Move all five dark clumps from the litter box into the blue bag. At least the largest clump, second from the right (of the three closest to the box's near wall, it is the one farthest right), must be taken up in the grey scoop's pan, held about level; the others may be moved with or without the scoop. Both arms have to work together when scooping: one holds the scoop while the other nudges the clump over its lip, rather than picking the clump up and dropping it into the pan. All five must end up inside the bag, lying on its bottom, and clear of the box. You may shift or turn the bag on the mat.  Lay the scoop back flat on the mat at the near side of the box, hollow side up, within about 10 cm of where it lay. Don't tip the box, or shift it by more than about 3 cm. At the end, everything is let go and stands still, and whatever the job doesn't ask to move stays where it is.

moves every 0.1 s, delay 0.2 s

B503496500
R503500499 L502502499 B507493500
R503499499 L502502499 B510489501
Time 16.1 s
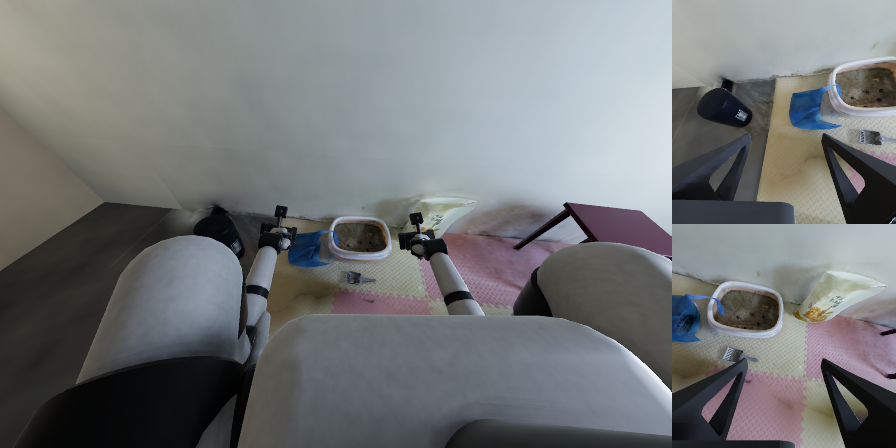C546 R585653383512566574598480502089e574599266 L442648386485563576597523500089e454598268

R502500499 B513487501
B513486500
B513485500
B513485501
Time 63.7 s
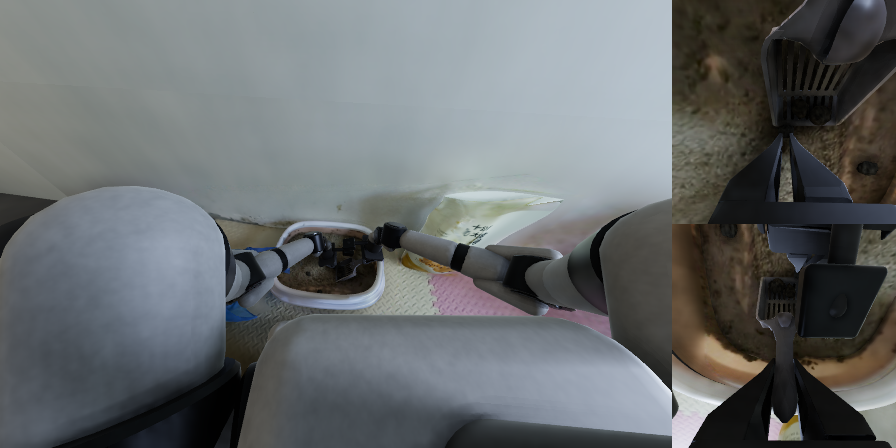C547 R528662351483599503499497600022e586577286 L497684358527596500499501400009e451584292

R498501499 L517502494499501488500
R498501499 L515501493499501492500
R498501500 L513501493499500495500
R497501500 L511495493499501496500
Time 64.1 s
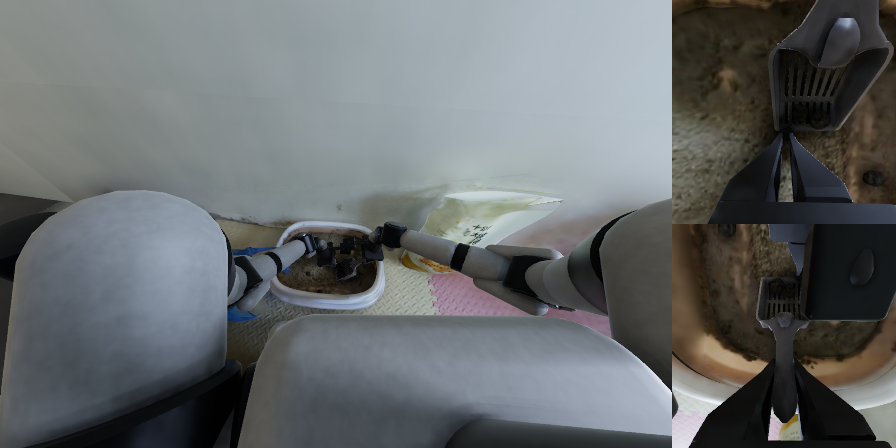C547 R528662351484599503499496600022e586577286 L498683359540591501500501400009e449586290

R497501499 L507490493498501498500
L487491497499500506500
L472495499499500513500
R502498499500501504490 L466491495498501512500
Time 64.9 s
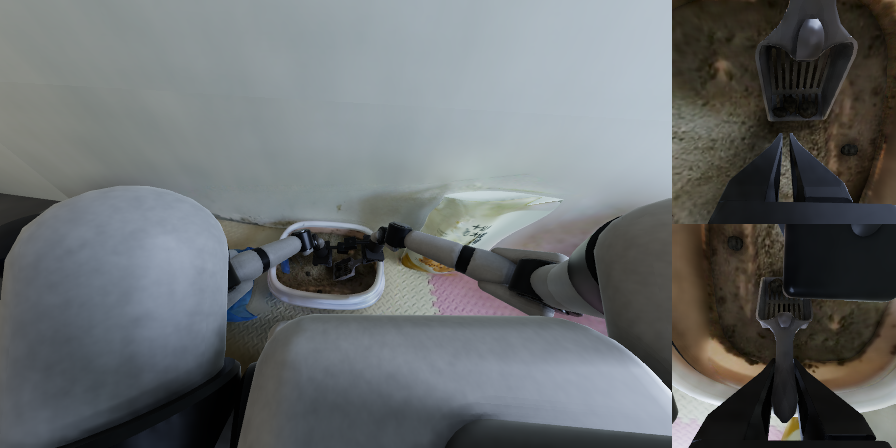C547 R528661350476597503499497600022e589577284 L491677355531595499497500400009e440581288

R504496493499501512490 L480492484495502503500
R507500492499502511490 L481494489497501504500
R501498491500501516490 L485495485496502505500
R501497491500501519490 L488496483496503505500
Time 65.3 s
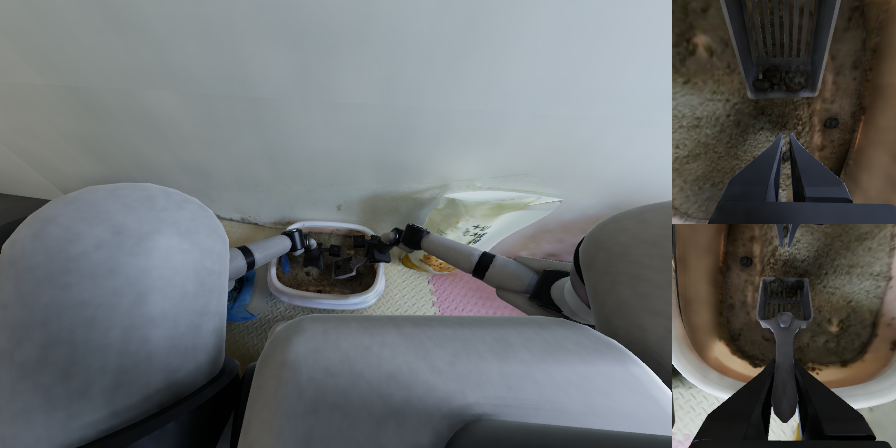C547 R529659349462592503501497600022e594578279 L484674350527596495495496400009e434577286

R505502489499502517490 L488496486496502504500
R503503492499502510490 L491498491497501503500
R500503493499502509490 L493498491497501503500
R499501495500501510490 L494498490497501503500
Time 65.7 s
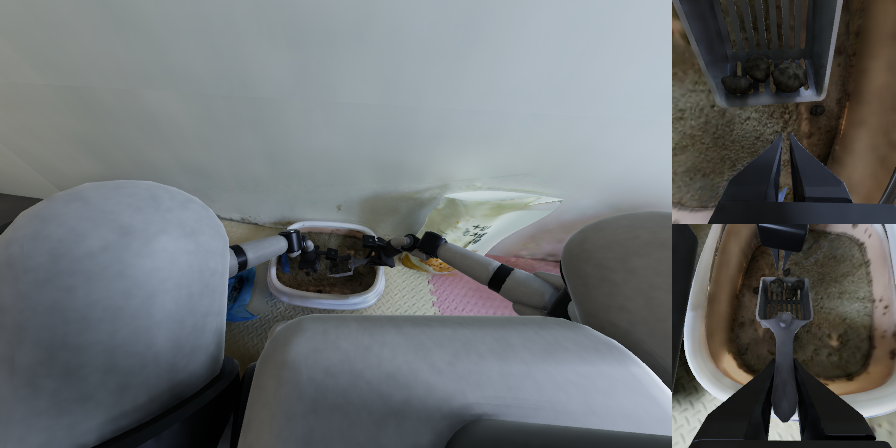C547 R528656345439579504502497600022e599580272 L479672344520597491492492401009e430573285

R502503494500502509490 L494498490497501503500
R502504492499502506490 L493499492497501503500
R500503493499502504490 L494499492497501502500
R498501495500501503490 L493500491498501502500
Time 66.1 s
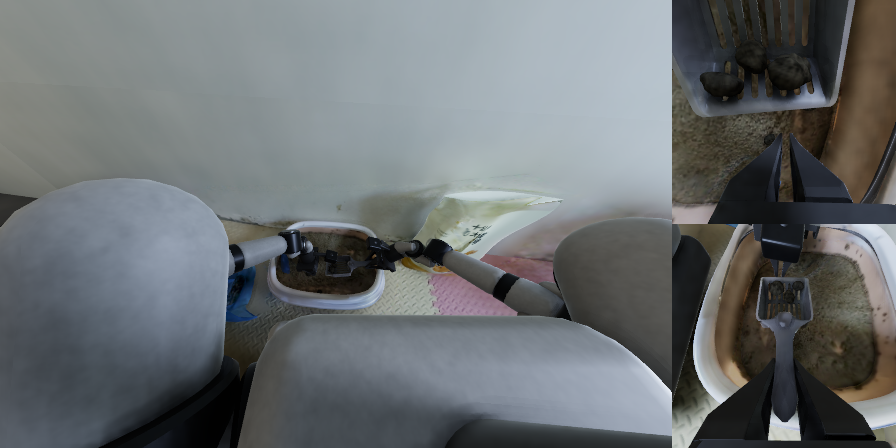C547 R527656342429571504504498600022e600582268 L477672341517598489491490401009e429572285

R498501495500501503490 L492500491498501503500
R499500497 L494500493498501502500
L497499498
R500498502 L498499499
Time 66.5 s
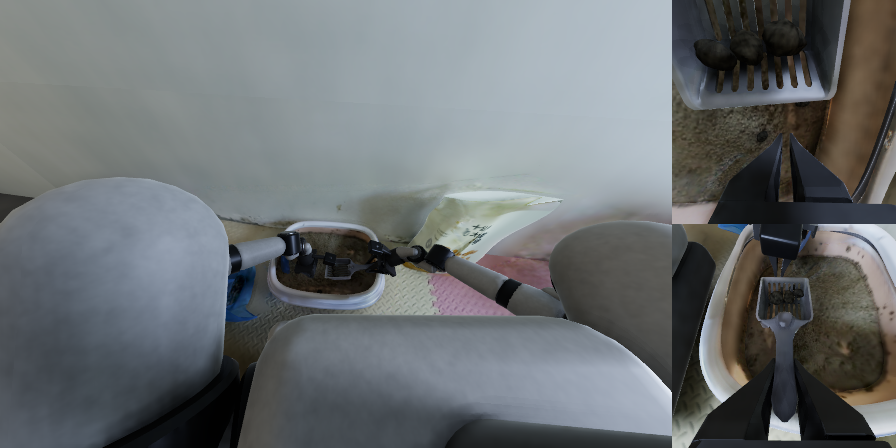C547 R527658340427568504505499600022e600582266 L476671339515598487490488401009e428570285

R499498503 L498500498
R499498502 L498500498
R499499501 L498500498
hold
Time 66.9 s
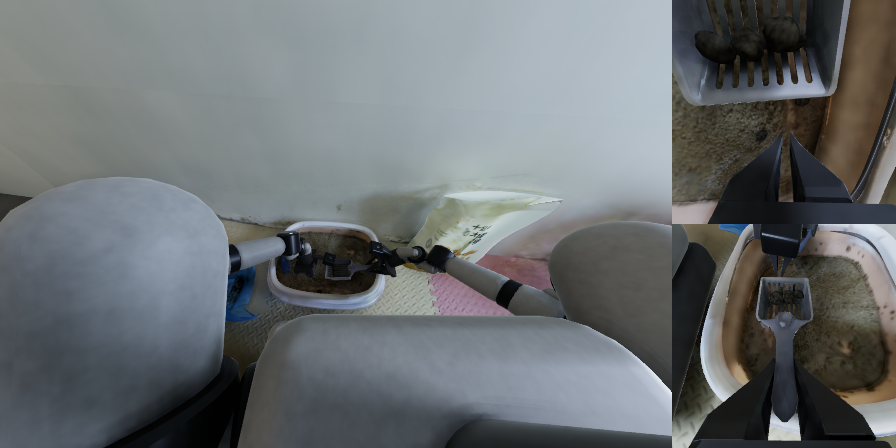C547 R527658340427568505505499600022e600583266 L475671339515598487490488401009e428570285

hold
L500502499
hold
hold
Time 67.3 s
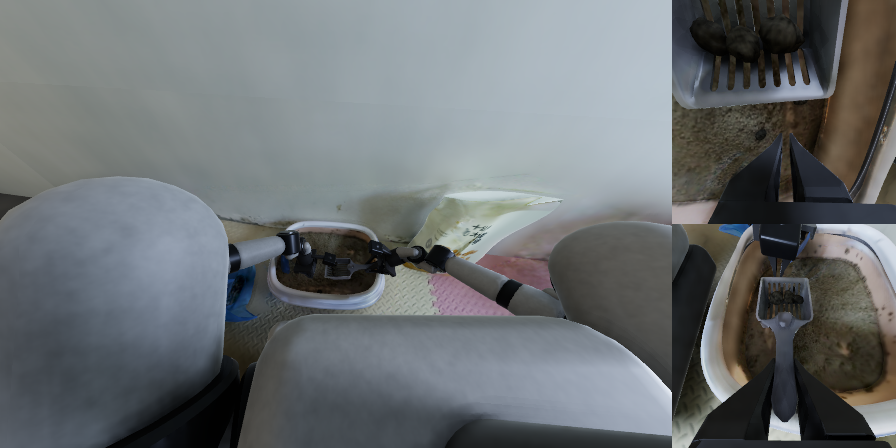C547 R527657340426568505505499600022e600582266 L475671339514598486489488401009e428570285

hold
R497501493500501500490 L496503495499501502500
R494501486500502500490 L492504490498502504500
R496502483500502498490 L493505489498501504500
R499504481498502496490 L497504493
R501501486499501492490 L501504496500501502500
R501498489499501489490 L501505496
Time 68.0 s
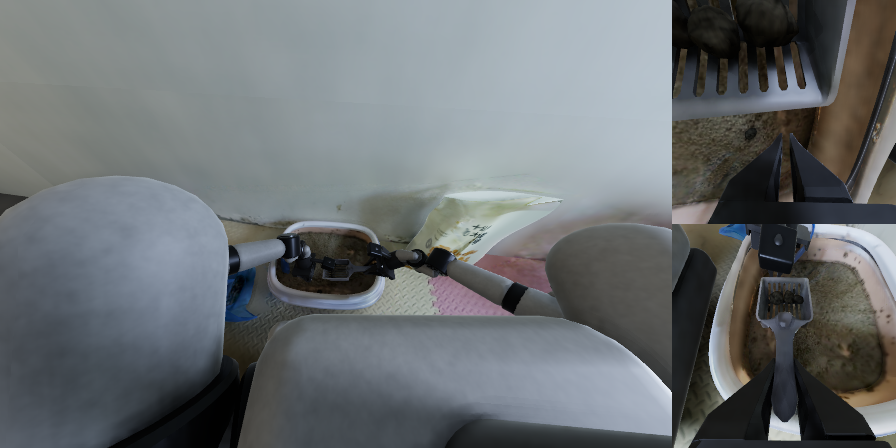C547 R525656336427568508508497600022e602581264 L473672335510598483488485402009e427570284

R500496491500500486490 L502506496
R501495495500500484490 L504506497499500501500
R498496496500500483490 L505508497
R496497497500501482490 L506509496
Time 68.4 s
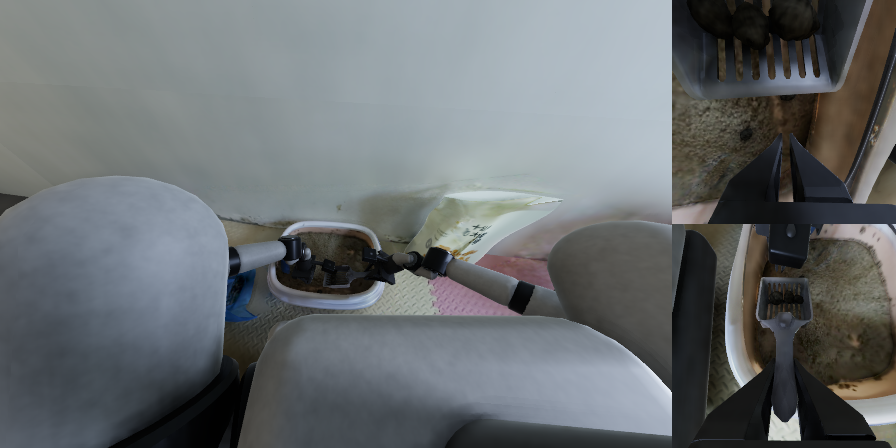C547 R525655331439579507510499599022e604577265 L473673333508598483487484402009e428570284

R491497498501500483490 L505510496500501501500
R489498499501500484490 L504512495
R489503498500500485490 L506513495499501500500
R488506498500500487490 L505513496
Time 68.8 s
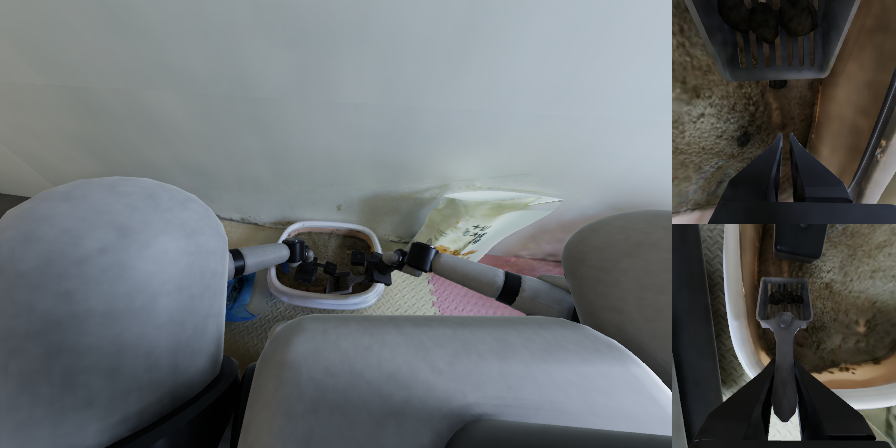C547 R524655328462592506511498599022e601576270 L474676332506598482486483402009e429571285

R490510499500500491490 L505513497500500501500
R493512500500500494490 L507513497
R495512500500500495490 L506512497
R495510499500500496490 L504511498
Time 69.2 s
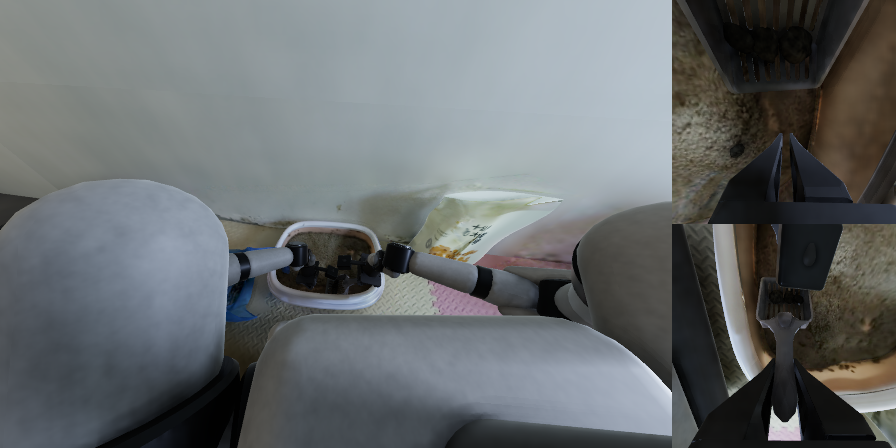C547 R519657327475597506511496599022e594579276 L475680331504598481486482403009e431574285

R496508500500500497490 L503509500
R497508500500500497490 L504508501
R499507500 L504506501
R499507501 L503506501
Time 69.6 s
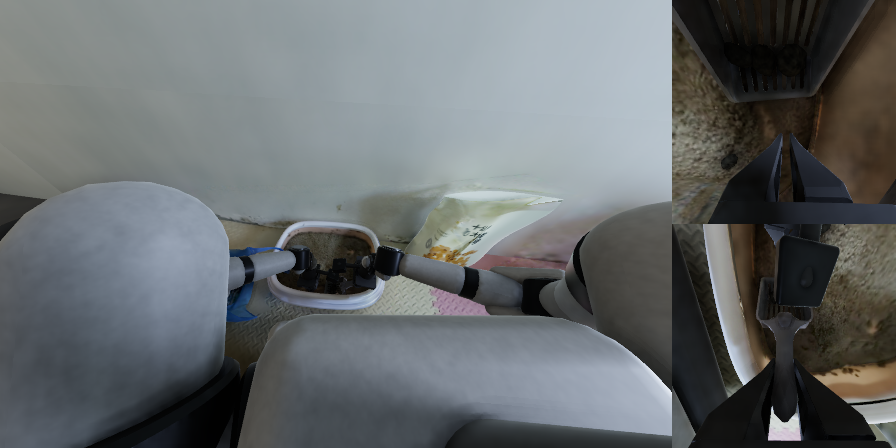C547 R517660326479598506511497599022e590581278 L476683329504598480486481403009e433576285

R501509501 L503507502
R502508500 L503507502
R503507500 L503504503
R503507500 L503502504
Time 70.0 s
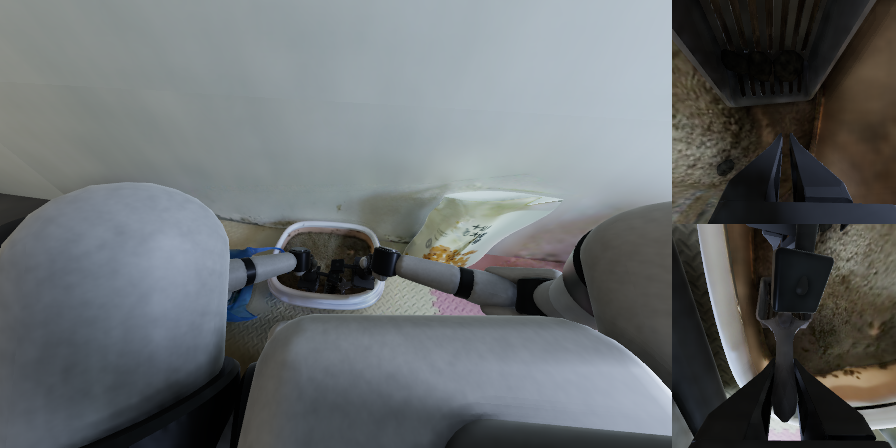C547 R516661326480598506511497599022e589582279 L476685328503598480486480403009e434577285

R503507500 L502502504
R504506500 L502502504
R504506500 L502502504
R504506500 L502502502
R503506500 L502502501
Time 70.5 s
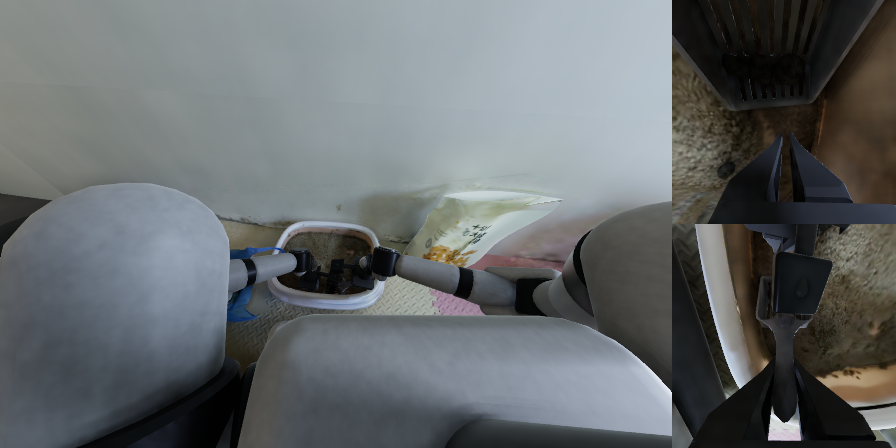C547 R516661326480598506511497599022e589582279 L476685329504598480486481403009e434577285

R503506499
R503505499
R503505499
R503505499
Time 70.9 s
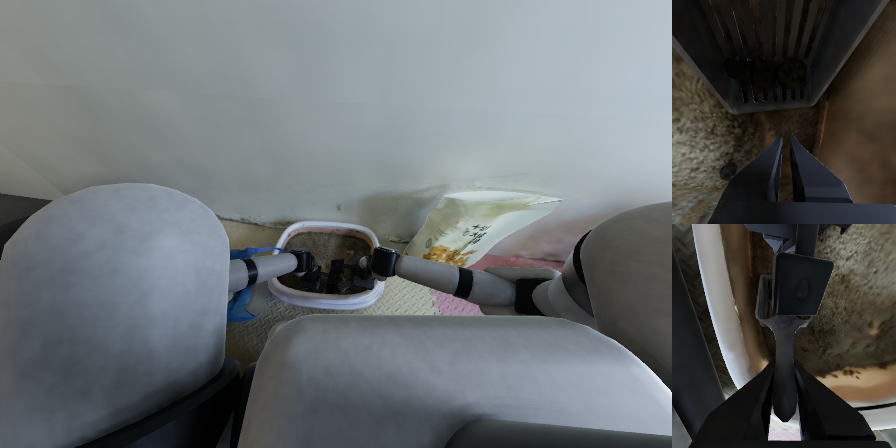C547 R517662327480598506511496599022e589582279 L477685329504598481486482403009e434577285

R503505499
R502504499
R502504499
R502504499
R504495501 L501495500
R507486502500498500490 L503489500
R511484507500496499490 L507488501502497500500
R513485512500495498490 L508492502504494499500
R513488513500493497490 L513497502506492498500
R515491513500493496490 L515499501505491499500
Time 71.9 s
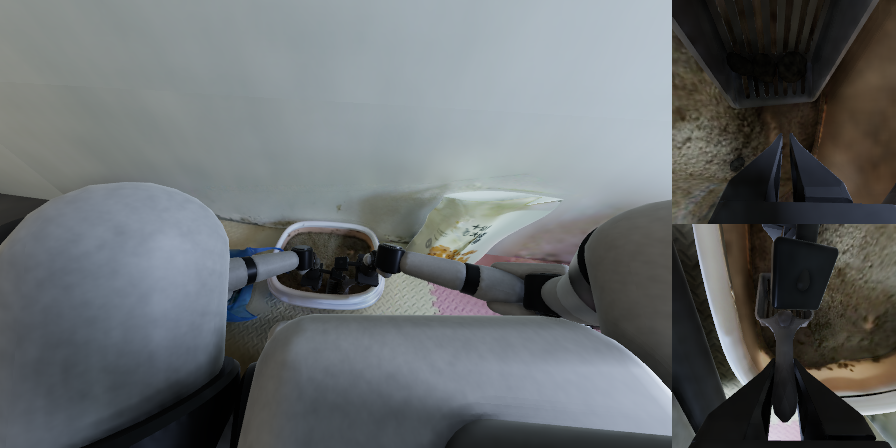C547 R520658329482598506508496600022e591578280 L479681331505599485488485402009e433577285

R513495511500495496490 L512501498503493499500
R513499510500496497490 L513501500503495498500
R510501507500495499490 L512501502504495498500
R511502507500496499490 L511502500503495499500
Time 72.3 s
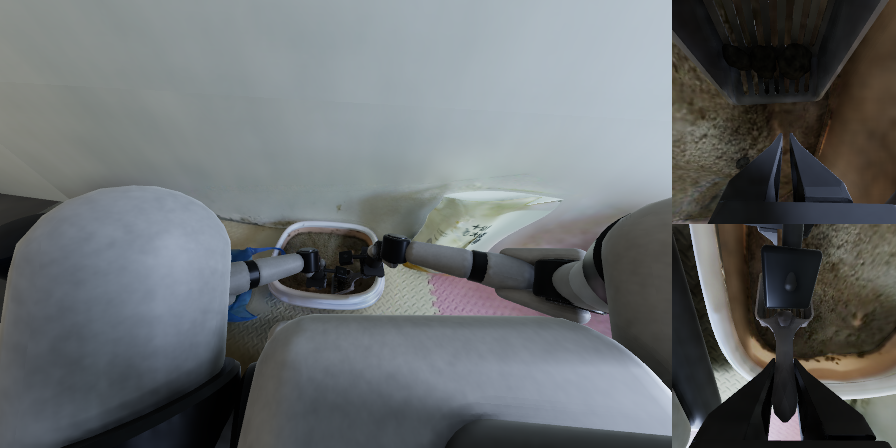C547 R525655333485599504500496600022e593572283 L484681332508599493498493400009e434579283

R510502506500497499490 L510502498502496499500
R507501506 L509501499501497499500
R507500506500498499490 L508501500501497499500
R507500507500497499490 L508501501502496499500
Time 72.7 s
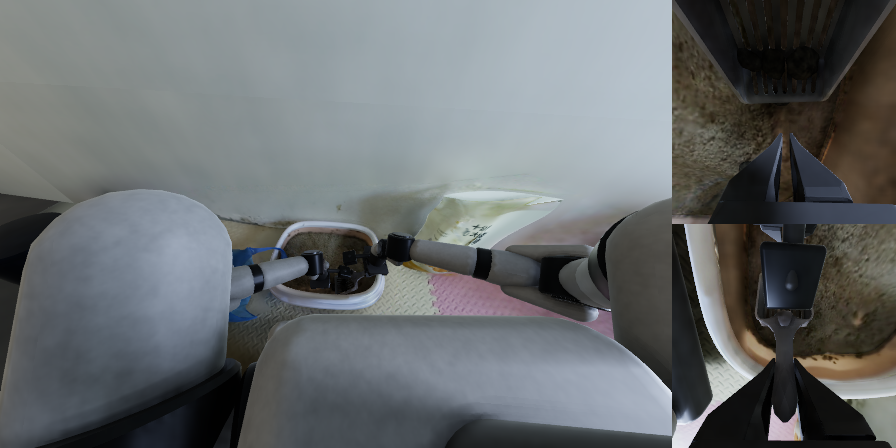C547 R527656334485599503495496600022e594570283 L487681333509600498503498400009e435581282

R508499508 L508501500502496499500
R506499506 L507501497
R503499504 L504500497
R501499503 L502500498
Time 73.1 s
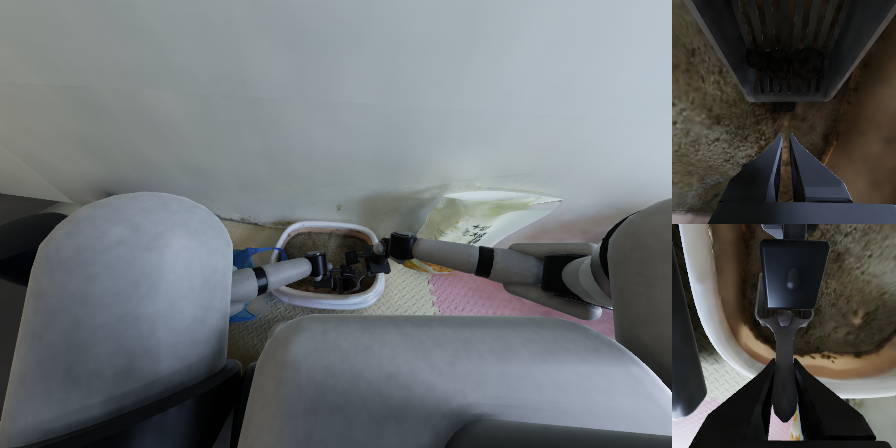C547 R530657336486599502492497600022e594569283 L489681334509600502507501400009e436583282

R500499502
R500498502
R501498502
R500499502
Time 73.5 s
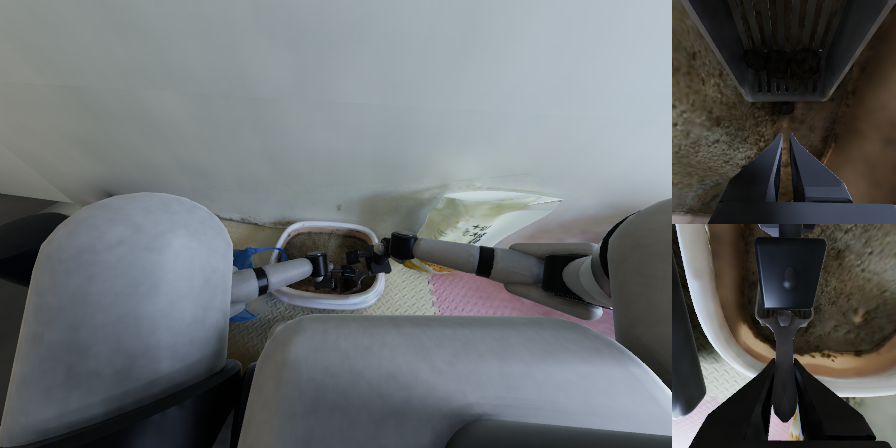C547 R530657336486599502492497600022e594569283 L490681334510600502507501400009e436583282

hold
hold
hold
hold
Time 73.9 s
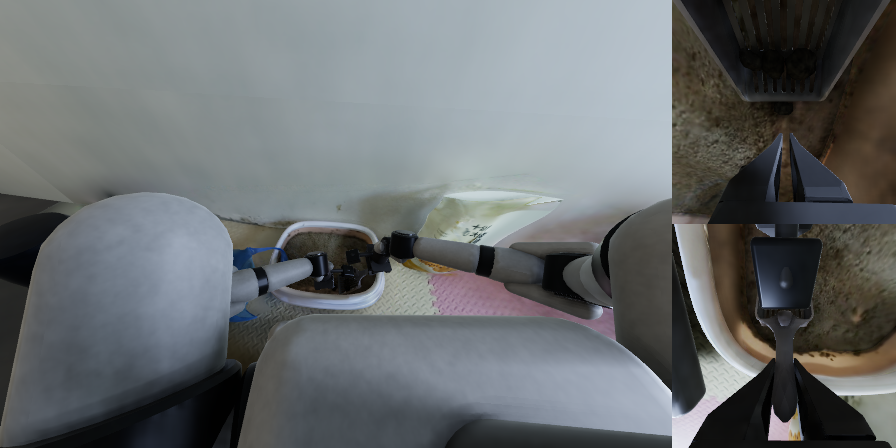C547 R531657336486599502492497600022e594569283 L490681333510599502508501400009e436583282

R501505504500498498490 L501505501
R501508506501497497490 L503507502501498500500
R500508506501498497490 L504509501
R497509502500498498490 L504508500501498499500
R499509502500498498490 L502508501
R500506501 L501506501
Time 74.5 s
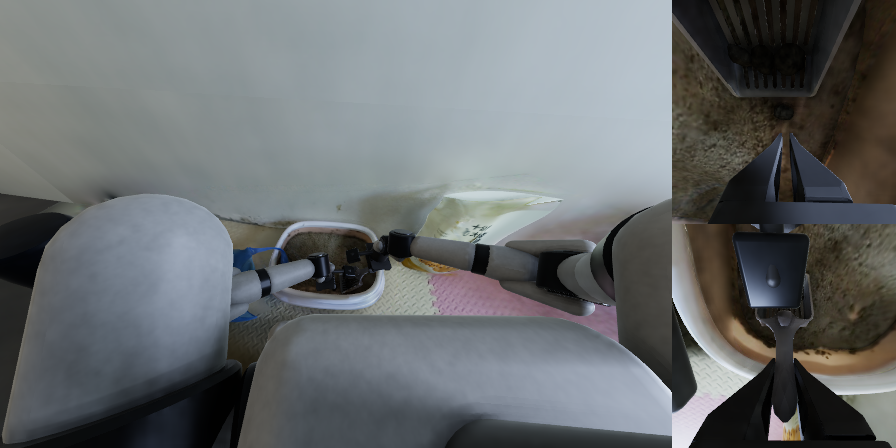C547 R532658339490599504490495599022e593569285 L492683333511599502510501400009e437585281

R498507499 L501506501
R497509498 L501506502
R498508497 L500505502
R498506497 L500504501
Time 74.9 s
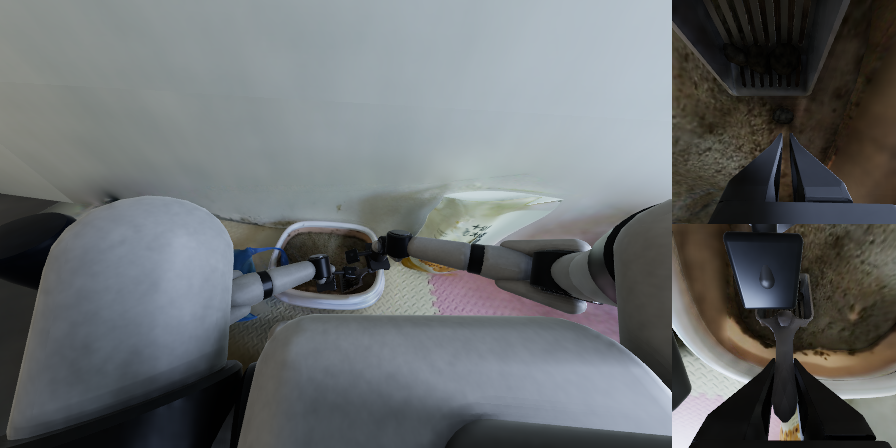C547 R532660341492600504489495599022e591570285 L492685333511599503511501401009e438586281

R499505497 L501502502
R499505497 L500502502
R499505497 L500502502
R499504497 L499502502
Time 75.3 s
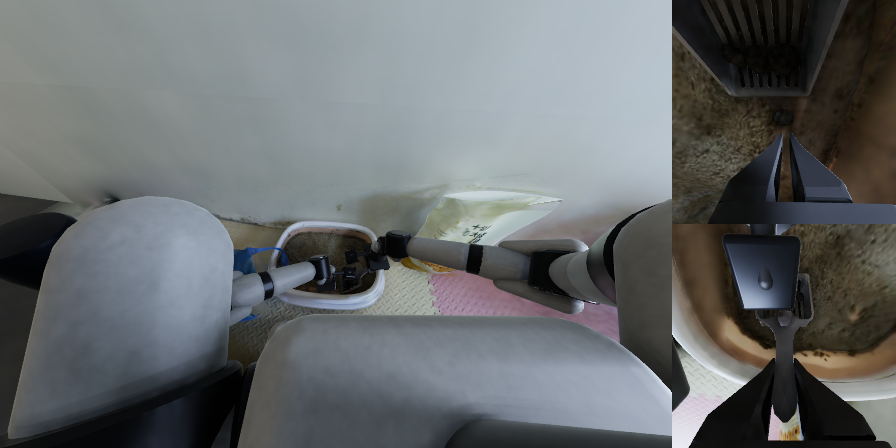C547 R531660341492600504489495599022e591570286 L492685333511599503511501401009e439586281

R499504498 L500502501
R499503499
R499502499
hold
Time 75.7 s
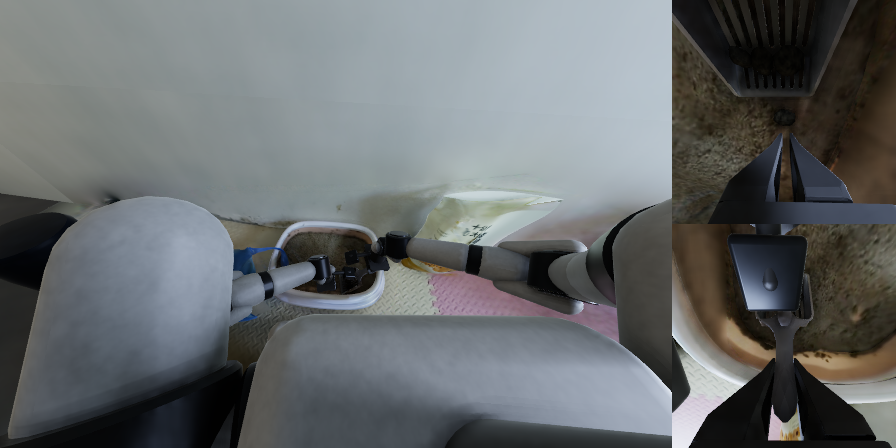C547 R531661340492600503489496599022e591570285 L492685334511599503511502401009e439586281

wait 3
R500502500 L504502501
R500503500 L508503502
R500502500 L511502502
R500502500 L511502501
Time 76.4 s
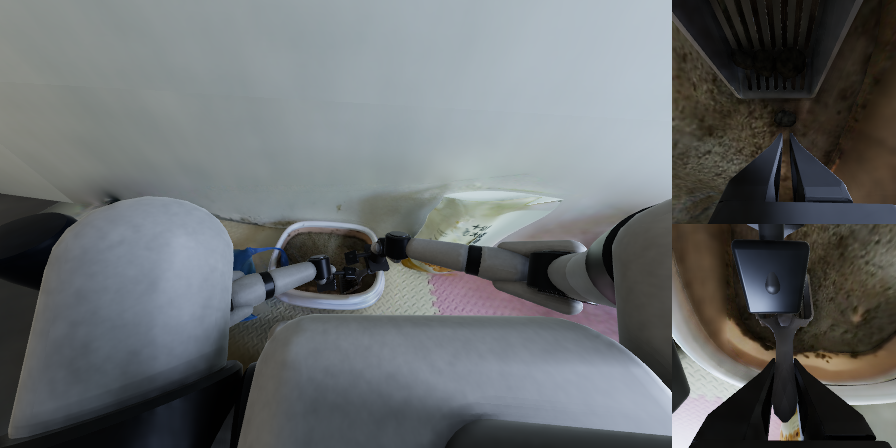C547 R531661340492600503488496599022e591571285 L493686334511599503511502401009e440587281

R500502500 L509502500
R501502500 L508503499
R501502500 L509503498
R500502500 L509503499
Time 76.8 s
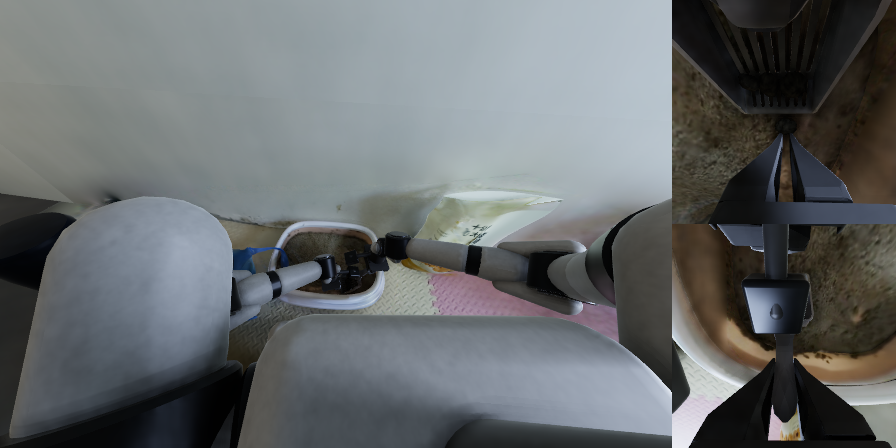C547 R531661340491600503488496599022e591571285 L497686335511599504511503401009e443588282

L509503498
L511502498
L512502498
L513501498499501497500
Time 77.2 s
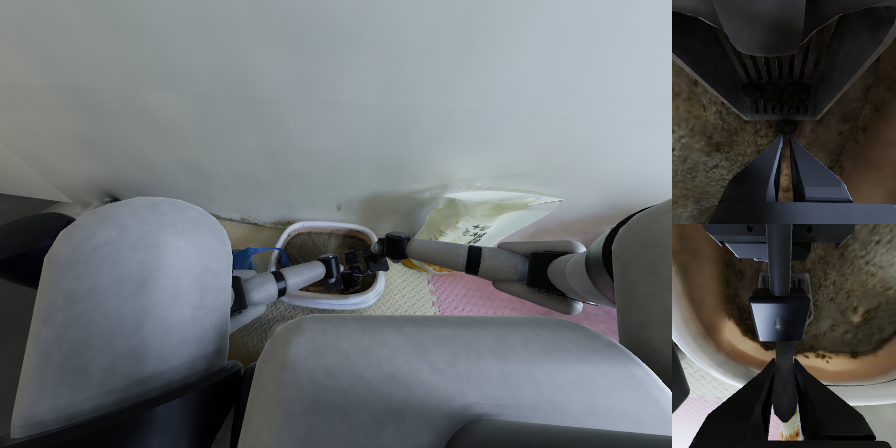C547 R531662340492600503488496599022e591571285 L498686336510599504512503401009e445589283

L515499498500501492500
L517498497501501489500
L518497497502501486500
R499501499 L521495498501502484500
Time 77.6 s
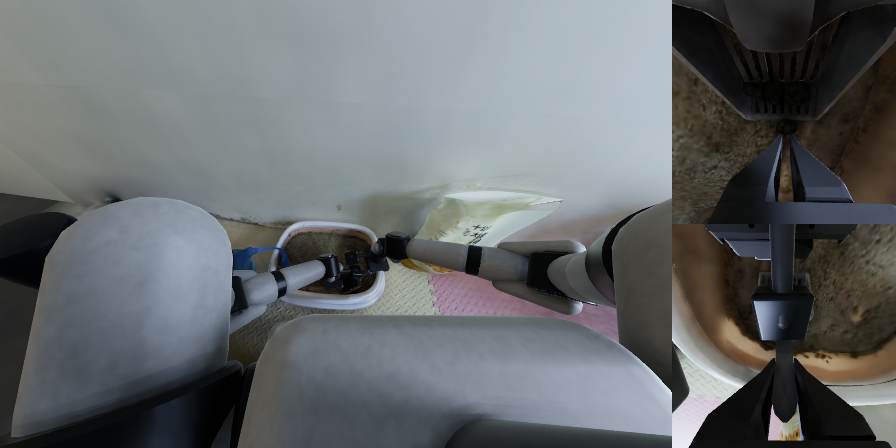C547 R531662340492600504488496599022e591571285 L498687336511599503512502401009e445589283

R498501498 L523495497501502483500
R496501498 L524495498502502483500
R495501497 L523496498501501485500
R494501496 L523495498501501487500
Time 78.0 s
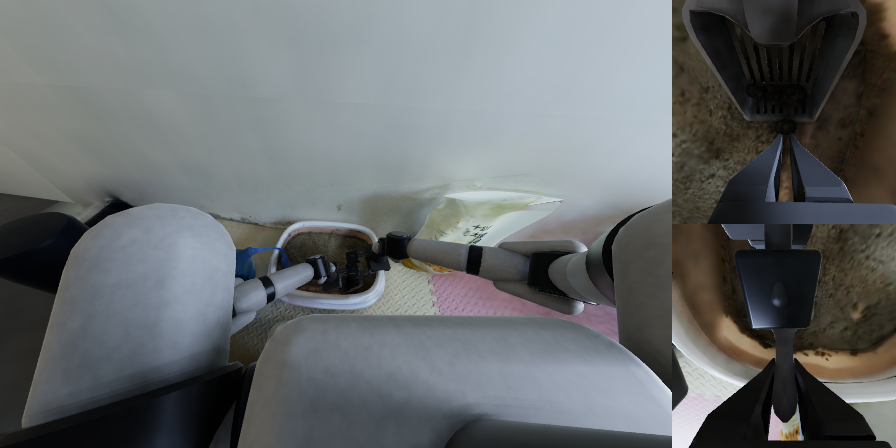C547 R533662341493600504489495599022e591570285 L500686337529595506512503401009e440590278

R493502496 L521494498501502490500
R493502496 L519493496500502493500
R492502496 L517487496500501494500
R492502495 L515482496500501495500
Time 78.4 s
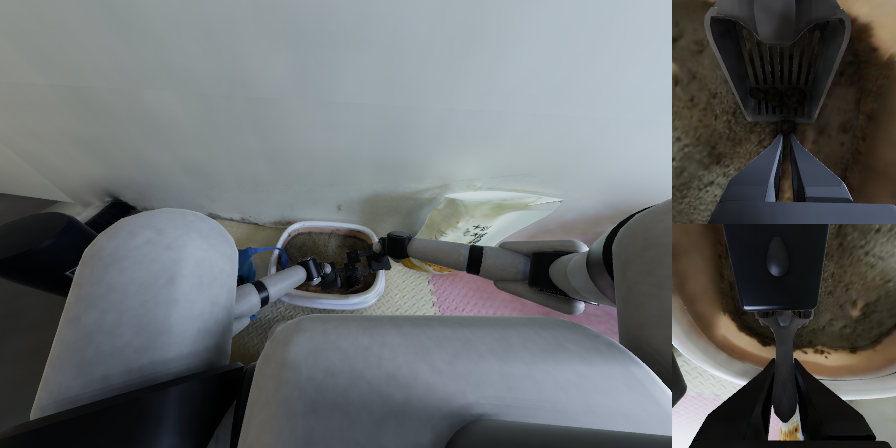C547 R533661341493600505489495599022e591570285 L502686337539592508513503401009e438591276

R492501496 L497488495499501504500
R499500499 L474497494497500513500
R500497500 L465496501498501512500
R500494500 L467493507499502508500
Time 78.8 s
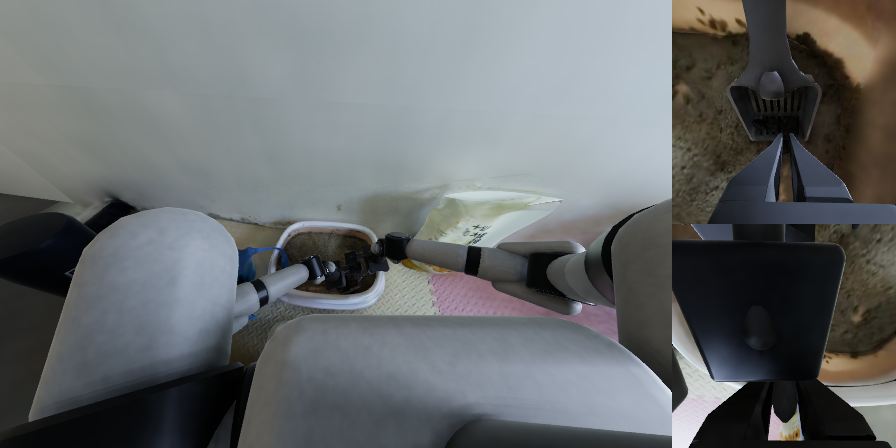C547 R531662340492600504488495599022e591571285 L505681335539592507512502401009e436589276

R497490501 L464495510499503506500
R496486503 L464497509498504506500
R492485504500501500490 L464497509499504506500
R487486503500502501490 L465496509499504506500
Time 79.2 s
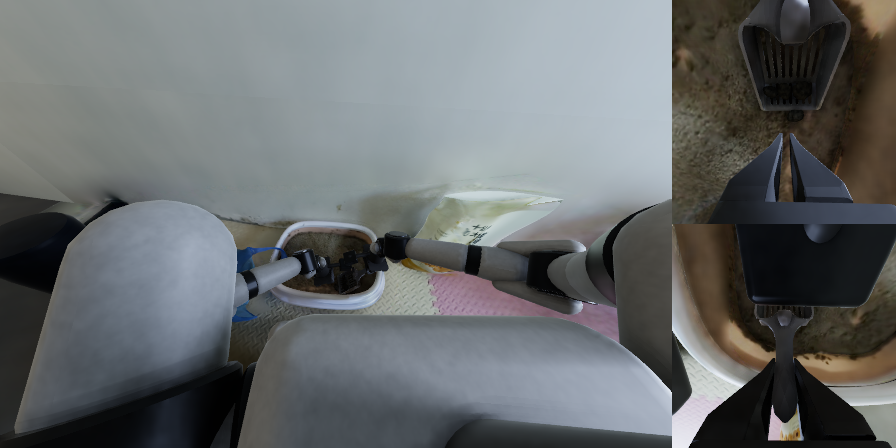C547 R530660340491600503488496599022e590570286 L493679338530595505509503400009e432584278

R479488503501502501490 L466497508498504507500
R473489504501502502490 L467497509499503507500
R466494505501503502490 L467499511499503507500
R464499507502505501490 L467502509499504507500
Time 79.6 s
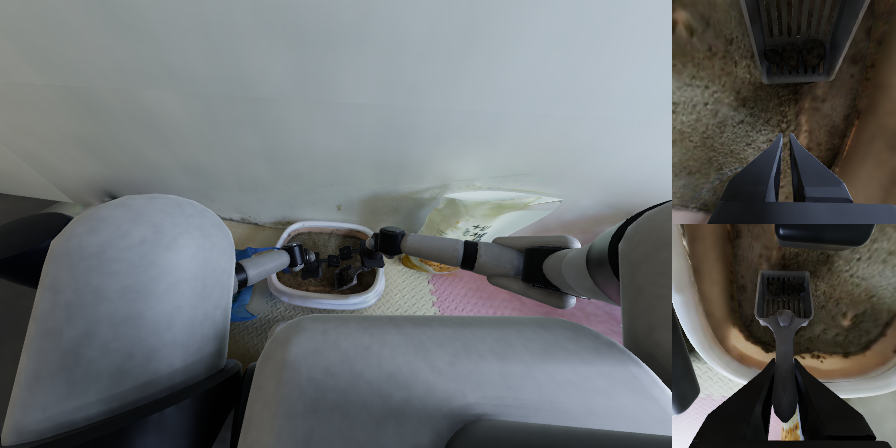C547 R525656341491600504491495599022e588570288 L480677343522597504504503400009e429579280

R474502505501503501490 L476502506499502505500
R478504504501503501490 L483503505499502504500
R482505506502503500490 L484505505499502504500
R480505506502503501490 L485504505499502503500
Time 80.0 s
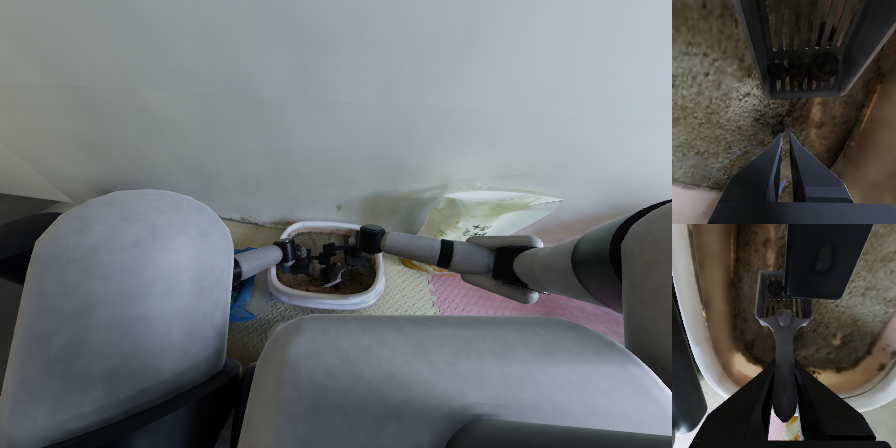C547 R512655341488599505495495600022e580574291 L470678346514599503499503400009e428576281

R485501506 L492501504
R494505506 L495503503499501501500
R497509505 L496506501
R497510504 L498507501499501501500
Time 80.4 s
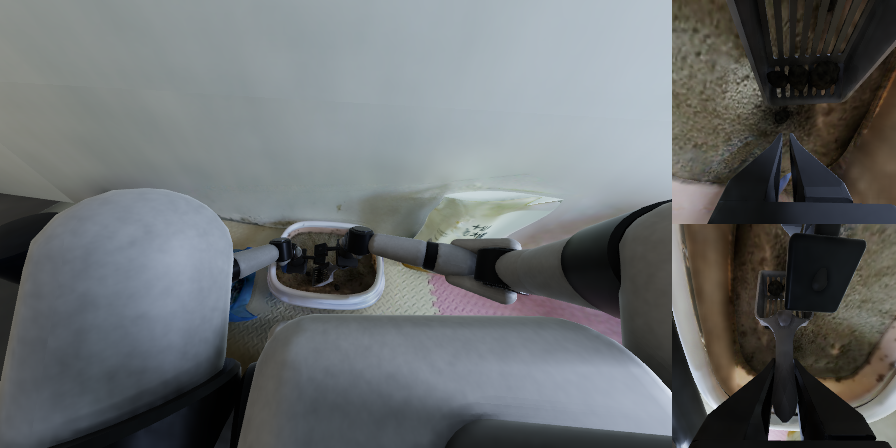C547 R505656342487599506497494600022e574578292 L465680348511599503497503400009e429576282

R496508504 L498506501
R496506505501501500490 L498506500
R498504505 L498505499499500501500
R499505504 L499506498
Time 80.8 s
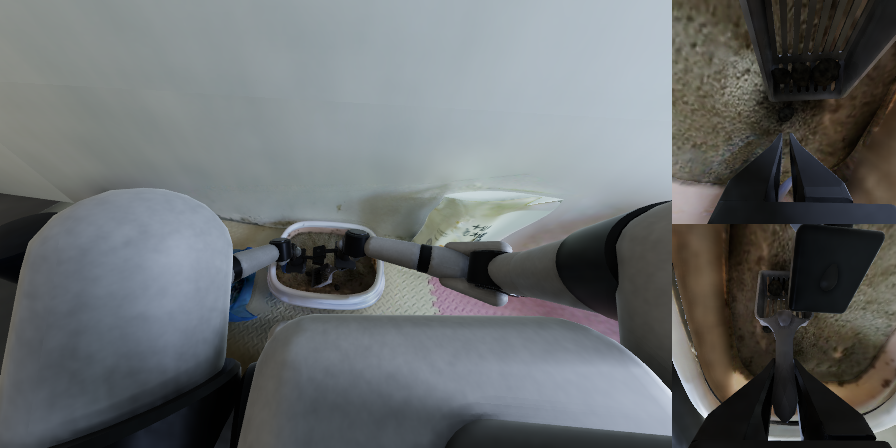C547 R504660342488599506498494600022e572579292 L463681349510599503496504400009e430577283

R501506505 L501507498
R501505504 L501506498
R501502504 L501503498
R501501504
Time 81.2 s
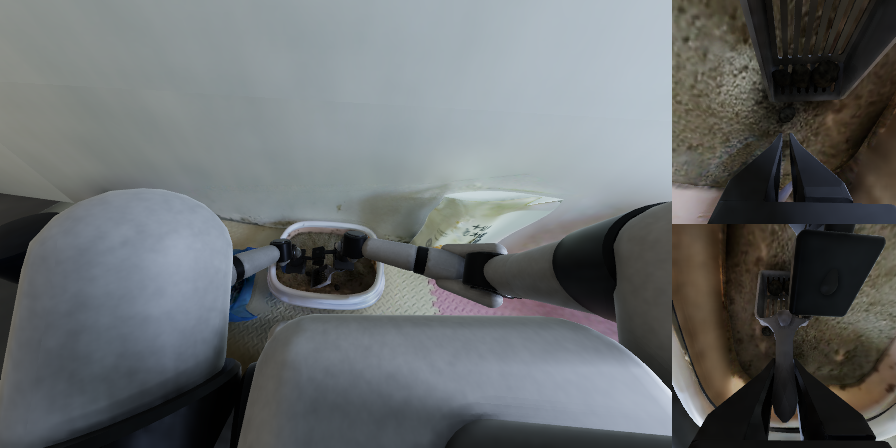C547 R503662342488599506499494600022e570581292 L463683349509600503496503400009e431578283

R502501504
R502501504
R502501503
R501501502
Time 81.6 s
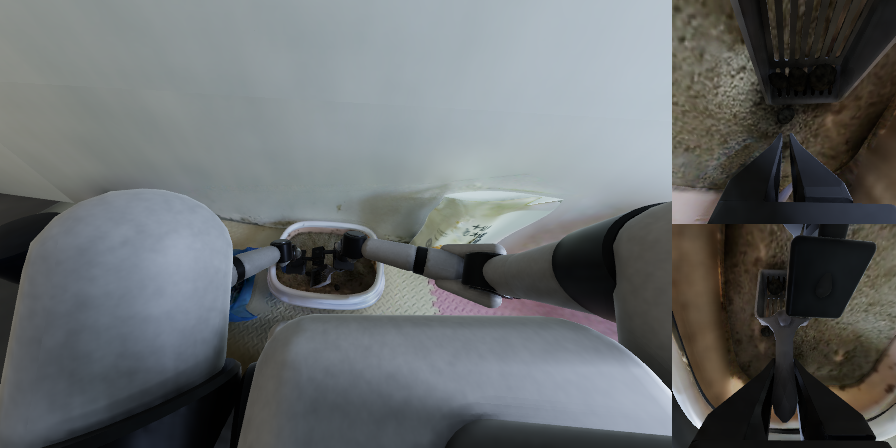C547 R503662343488599506499494600022e570581292 L463683349509600503496503400009e431578283

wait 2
L499502499
L499502499
hold
R500503500 L504502500
R500504500 L509503500
R500504499 L512504500
R500503499 L511504500
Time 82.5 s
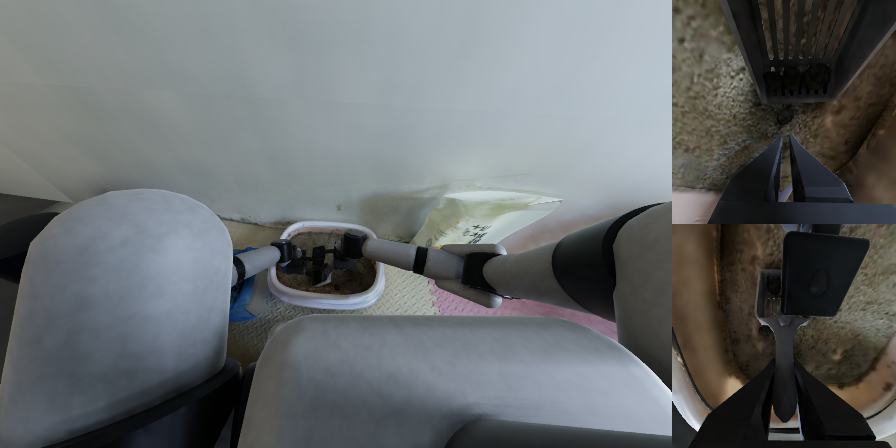C547 R503662344488599507499493600022e570581292 L464683349509600503496503400009e432578283

R500503499 L508505498
R500503498 L508505496
R500503498 L509506496
R500502498 L510506496
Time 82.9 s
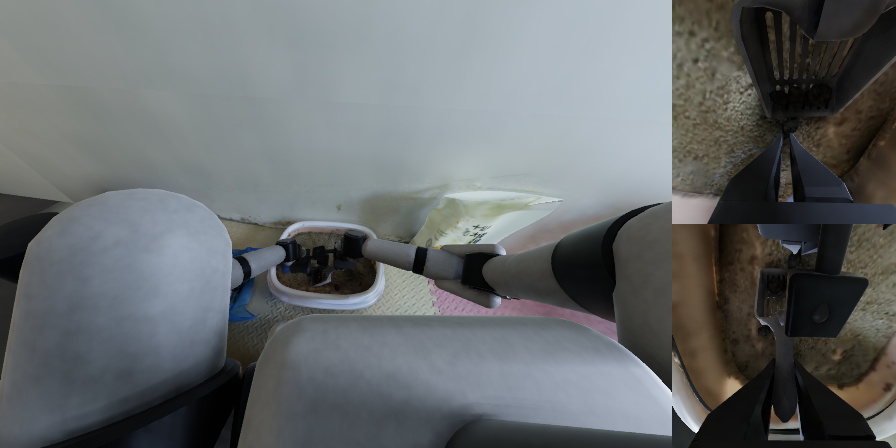C547 R503663344488599507499493600022e570581292 L468683350509600503497504400009e433579284

R500502499 L511505496499501498500
L512505496499501497500
L514503496499501493500
L515501496499501490500
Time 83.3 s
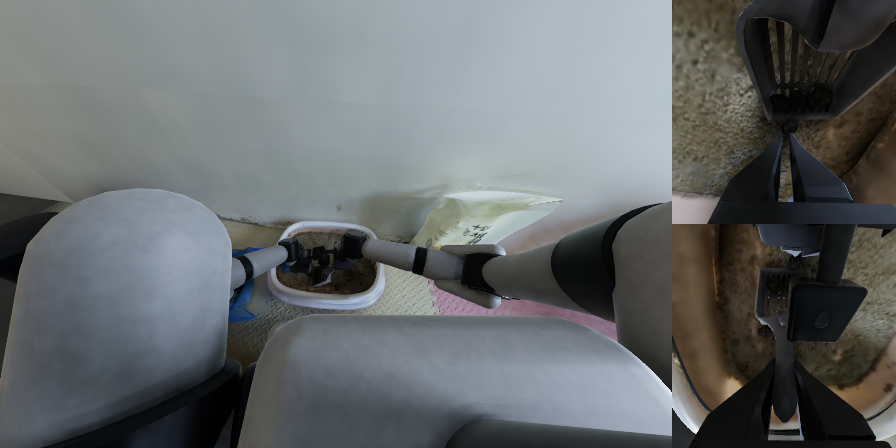C547 R503663344488599507499493600022e570581292 L468684350508600503497503400009e434580284

L515501494499500487500
L516499495499501485500
L518501496500501484500
L517503496500500485500
